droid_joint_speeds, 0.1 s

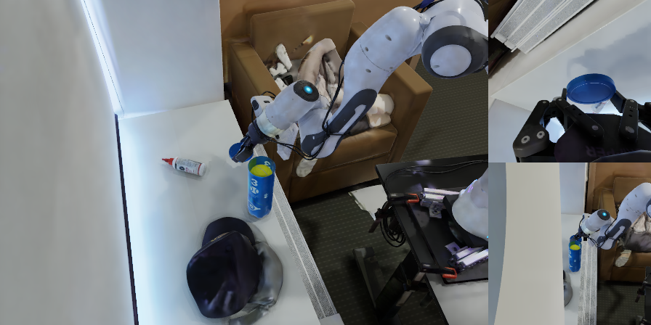R joints -29 41 -1 -112 -30 187 26, 661 -309 77, 49 -22 -84, 43 90 1, 77. Camera 748 521 973, -8 -65 -75, -99 12 0

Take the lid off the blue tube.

[0.08, 0.44, -0.12, 0.27, 0.07, 0.20, -0.01, 0.58]
